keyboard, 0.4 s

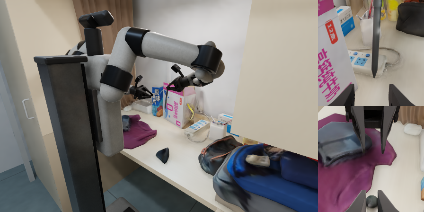R 56 231 945, -81 40 43, 41 -15 90, 9. L -55 299 1011, 91 18 -37, -39 12 -91, 27. Camera 526, 0 34 94, 100 0 0

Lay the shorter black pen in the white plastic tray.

R> a18 r1 s1 i3 q5 j4 x9 L> d20 r3 s19 k3 e2 l6
